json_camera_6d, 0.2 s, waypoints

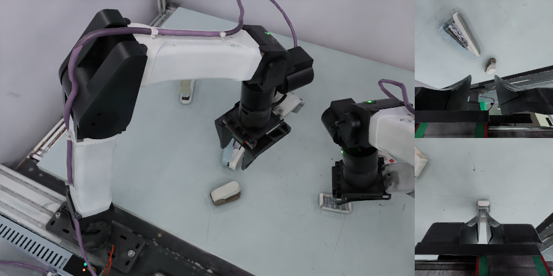R 279 124 728, 33 59 73, -18 80 -57, 11. L 61 29 716, 2 56 83, 63 64 -45, 57. Camera 704, 0 -57 -82
{"right": {"position": [0.279, 0.124, 0.728], "rotation": [0.926, -0.055, -0.372, -0.181, 0.802, -0.569], "gripper": 0.011}, "left": {"position": [0.061, 0.029, 0.716], "rotation": [0.778, -0.530, 0.337, 0.628, 0.637, -0.447], "gripper": 0.057}}

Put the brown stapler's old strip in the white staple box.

{"right": {"position": [0.279, 0.129, 0.733], "rotation": [0.926, -0.058, -0.374, -0.180, 0.801, -0.570], "gripper": 0.008}, "left": {"position": [0.062, 0.013, 0.735], "rotation": [0.597, -0.655, 0.464, 0.802, 0.491, -0.339], "gripper": 0.063}}
